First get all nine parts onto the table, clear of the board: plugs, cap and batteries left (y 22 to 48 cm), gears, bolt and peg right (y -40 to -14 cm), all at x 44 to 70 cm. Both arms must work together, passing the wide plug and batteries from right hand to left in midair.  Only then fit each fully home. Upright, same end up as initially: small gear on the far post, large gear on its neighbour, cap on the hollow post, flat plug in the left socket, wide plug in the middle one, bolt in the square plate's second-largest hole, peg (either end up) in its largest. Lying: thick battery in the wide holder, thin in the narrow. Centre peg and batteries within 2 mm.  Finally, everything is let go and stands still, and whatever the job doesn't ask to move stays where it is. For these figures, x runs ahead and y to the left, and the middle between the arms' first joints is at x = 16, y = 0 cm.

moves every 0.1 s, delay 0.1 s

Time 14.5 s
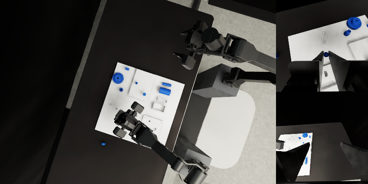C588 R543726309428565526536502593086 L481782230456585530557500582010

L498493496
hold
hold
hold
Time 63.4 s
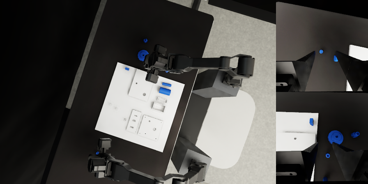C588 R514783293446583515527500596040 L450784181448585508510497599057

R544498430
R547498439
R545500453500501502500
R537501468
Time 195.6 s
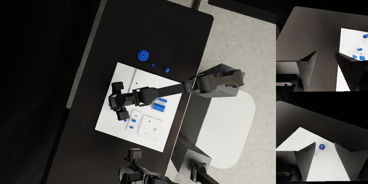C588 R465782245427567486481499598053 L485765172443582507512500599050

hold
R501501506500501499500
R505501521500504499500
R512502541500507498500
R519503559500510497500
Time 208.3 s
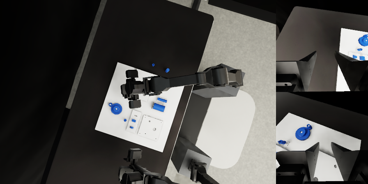C588 R486782265439579495491499600032 L485765172443582507512500599050

R549505556500512495500
R551507550500511496500
R551508543500511496500
R548509535499509496500
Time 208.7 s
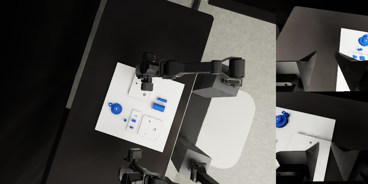C588 R505783287444583505508499600032 L485765172443582507512500599050

R541508528499508497500
R532507520500506498500
R519504510500503499500
R508502503
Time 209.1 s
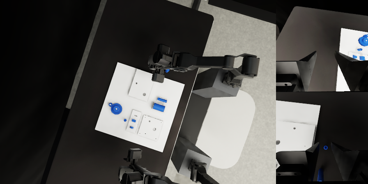C588 R520786297448585510518499598032 L485765172443582507512500599050

hold
hold
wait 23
R499503500
R499506498
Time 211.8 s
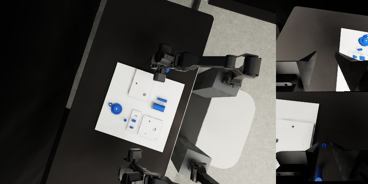C588 R521786298448585510518499598032 L485765172443582507512500599050

R499510498
R499513499
R500511500
R500508500
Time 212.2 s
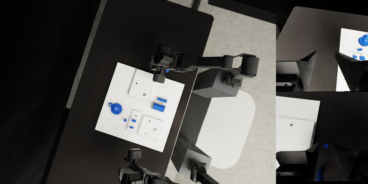C588 R520790297448585510517499598032 L485765172443582507512500599050

R500504500
R500502501
R500501501500500500474
R500501500500500500474
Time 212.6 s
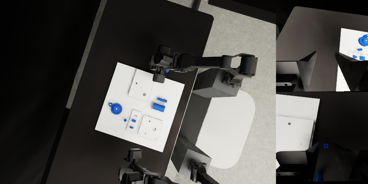C588 R520791297448585510518499598026 L485765172443582507512500599050

R501501499500500499487
hold
hold
hold
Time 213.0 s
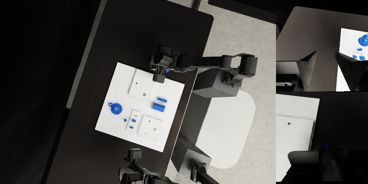C588 R521791297448585510518499598009 L485765172443582507512500599050

R499498500
R500497500
R500495500
R500493500
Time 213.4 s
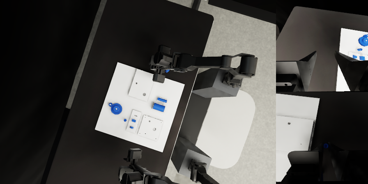C588 R521791297449585510518499598009 L485765172443582507512500599050

R499482490500497501492
R498473480500495501492
R498467475500494500492
R498467475500494500492
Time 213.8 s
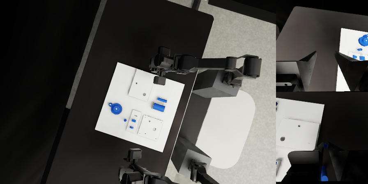C588 R520783292448585508513499599009 L485765172443582507512500599050

R499480484500496500492
R500494495
hold
hold
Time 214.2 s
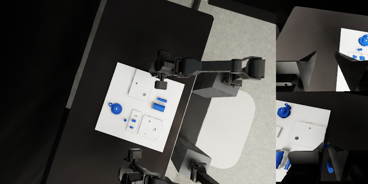C588 R520777287448585505509499600009 L485765172443582507512500599050

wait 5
R497500492500498500492
R489502469500492500492
R481506440500484500492
R479510414500478501492
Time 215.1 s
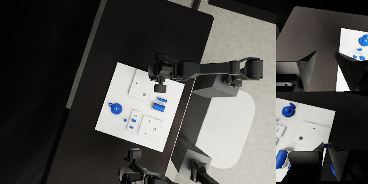C588 R517778279448585501501499600009 L485765172443582507512500599050

R485513397500475501492
R495515391500474500492
R504515398500476500492
R510513416500480500492
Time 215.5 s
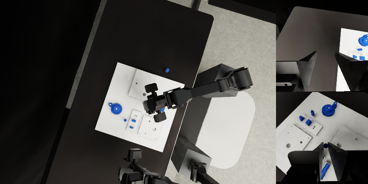C588 R514783239450585483467499595009 L485765172443582507512500599050

R509508447500487500492
R504503479500495500492
R501501497
hold
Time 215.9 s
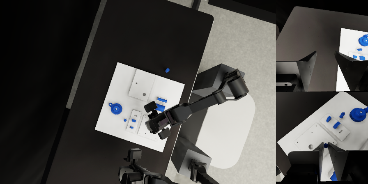C588 R516786220453585476453500588009 L485765172443582507512500599050

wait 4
R500502499
R500503500
R500503500
R500503500
